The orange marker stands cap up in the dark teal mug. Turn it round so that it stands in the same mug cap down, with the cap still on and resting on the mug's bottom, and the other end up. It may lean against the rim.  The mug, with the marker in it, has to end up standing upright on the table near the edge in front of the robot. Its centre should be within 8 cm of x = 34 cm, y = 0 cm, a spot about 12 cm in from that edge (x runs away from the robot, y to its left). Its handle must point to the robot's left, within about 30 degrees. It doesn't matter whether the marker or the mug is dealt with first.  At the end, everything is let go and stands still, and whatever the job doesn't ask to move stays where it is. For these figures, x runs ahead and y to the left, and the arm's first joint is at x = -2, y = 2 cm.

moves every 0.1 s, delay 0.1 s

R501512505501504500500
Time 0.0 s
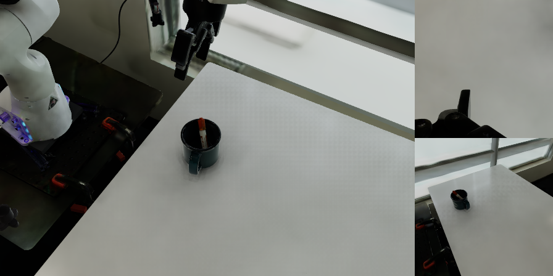C554 R488687422478595478542530586087e390625479

R502524509503507500500
R504546518506514500500
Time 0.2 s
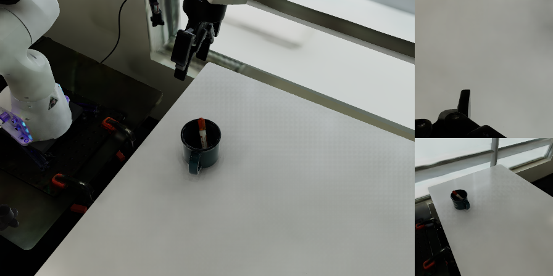C554 R487689422477595479544529585087e391625479

R507563526508520499500
R509575530509524498500
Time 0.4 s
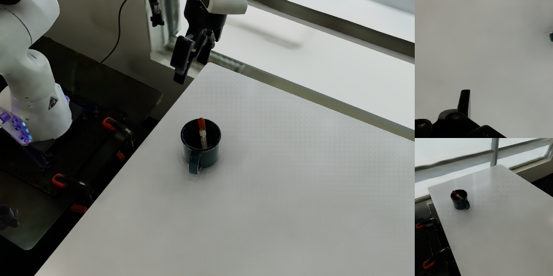C554 R488694424475595483548527583087e392625479

R509581532509526498500
R508582533509527497500
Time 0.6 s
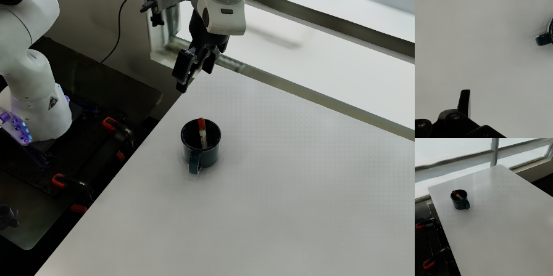C554 R489705429474596491558523578087e394625477

R507581533508527497500
R507580533508528496500
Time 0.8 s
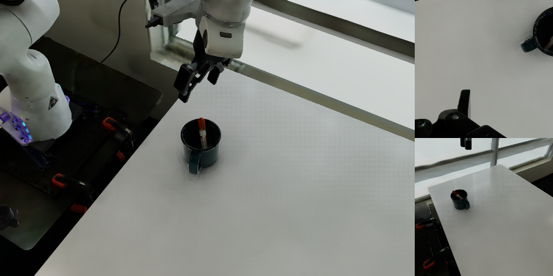C554 R491721435474597501570518569087e398625475

R507579533508528495500
R507579533508529494500
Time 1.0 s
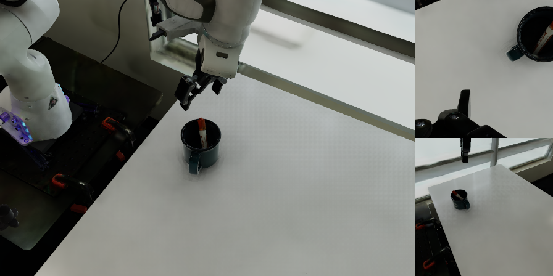C554 R492730438476597507577515562087e400626474

R506579533508529494500
R505577532507528494500
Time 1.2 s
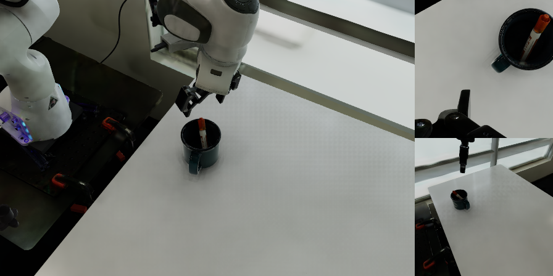C554 R493742443480597514585510552087e403626472

R505575531507527495500
R505561526505523495500
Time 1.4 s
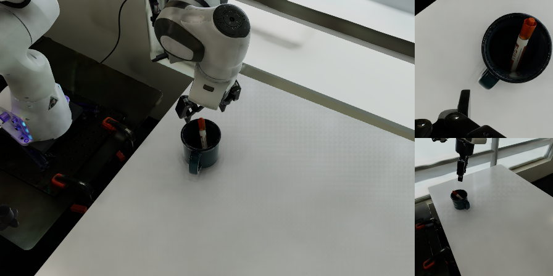C554 R494757449487597522593504537087e407627470

R505548521504519496500
R504528514502513497500
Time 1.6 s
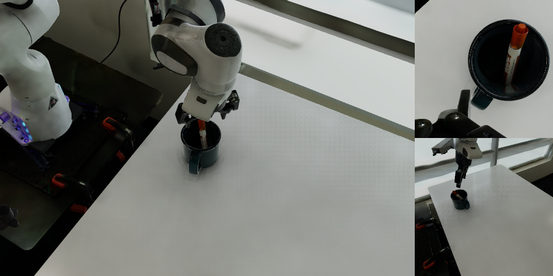C554 R495766452491596526596502528087e410628469

R503512508501508498500
R502502504500505499500
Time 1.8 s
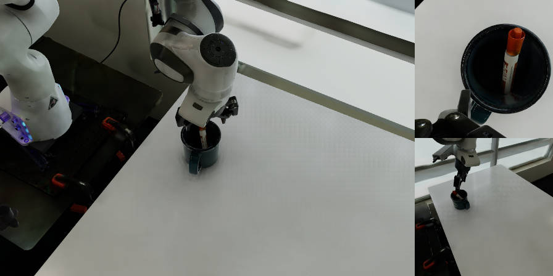C554 R495769453492596527597501525087e412629468

R502498503499503499500
R502498503
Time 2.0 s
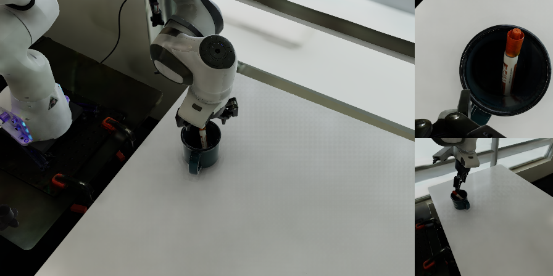C554 R495769453492596527597501523087e412629468

R502498503
R501498503
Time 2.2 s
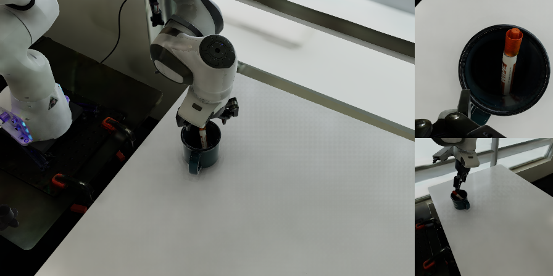C554 R495769453493596527597501523087e412629468

R500498502
R498498501
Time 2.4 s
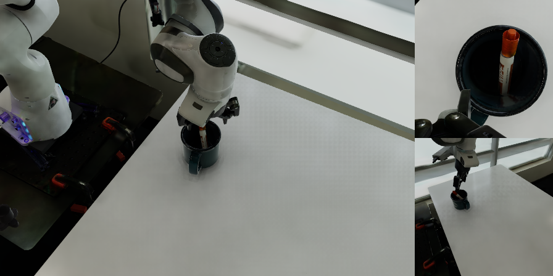C554 R496769454493596527598501522087e412629468

R498498500
R498498500
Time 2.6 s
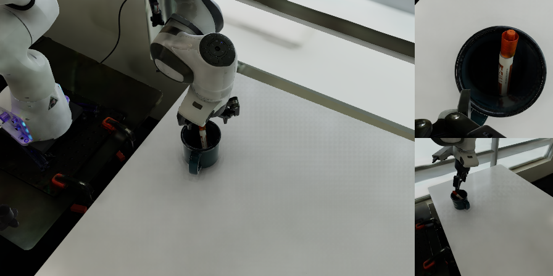C554 R496769454494596527598501521087e412629468

hold
hold
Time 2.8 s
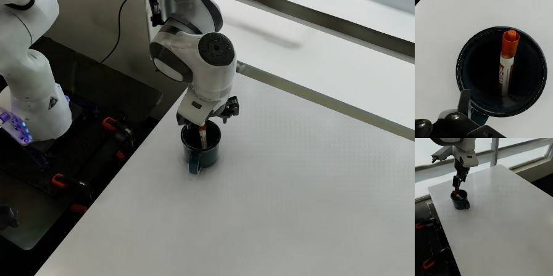C554 R495769454494596527598501521087e412629468

hold
hold
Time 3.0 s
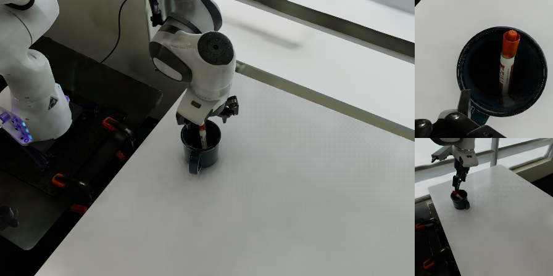C554 R495769454494596526598500521087e411629468

hold
hold
R498511503502504496460
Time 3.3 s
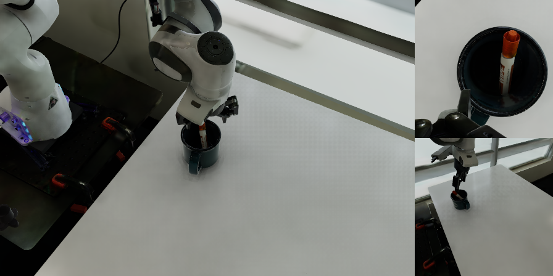C554 R495769454494596526598500521087e411628468

R495521506502509493460
R492532509503511490460
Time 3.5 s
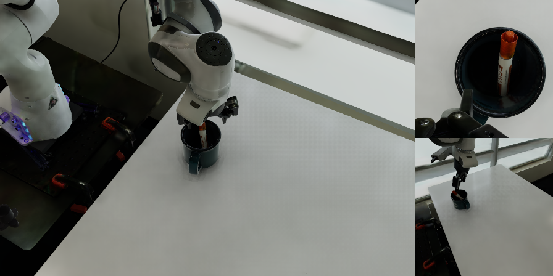C554 R496770455498596528599497516074e411629469

R489537510502511489460
R492539510501507492463
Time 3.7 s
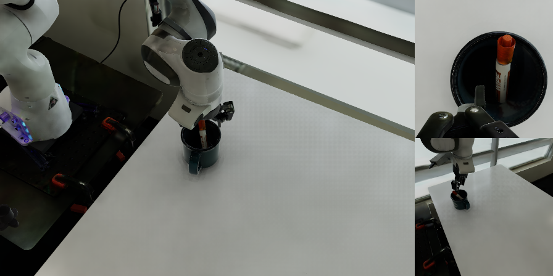C554 R495774456504596529599493510059e411629469

R496539509500504495473
R501535508500500498482
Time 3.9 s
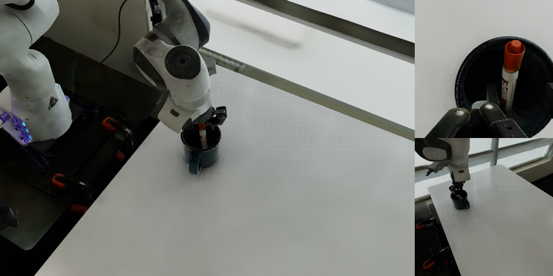C554 R492780458511595529599488504036e413629468

R506531508500499499492
R507526506
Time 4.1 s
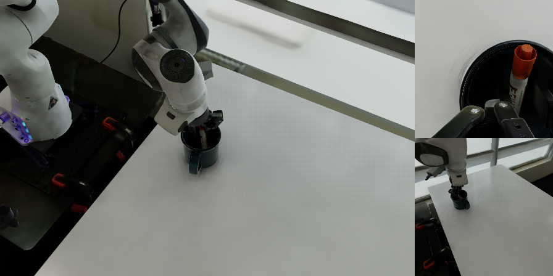C554 R492784459511595528599487503027e416630468

R508521505
R509518504501497499500
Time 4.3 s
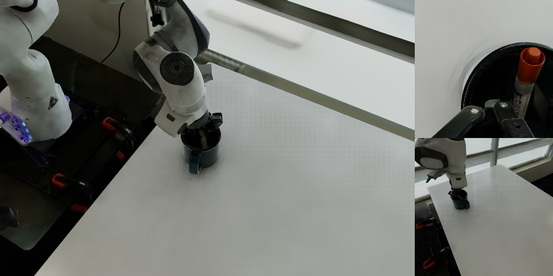C554 R492786459511595528599487503027e418631467

R510516505502497499500
R510513504502497499500
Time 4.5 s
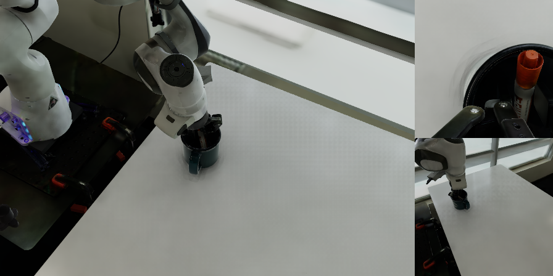C554 R491788460511595528599487503027e419632466

R510510502501497499500
R510508501501497499500
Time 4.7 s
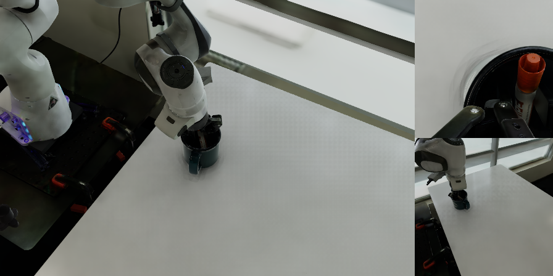C554 R492789460511595528599487503027e420632466

R510506501
R510505502501497499472
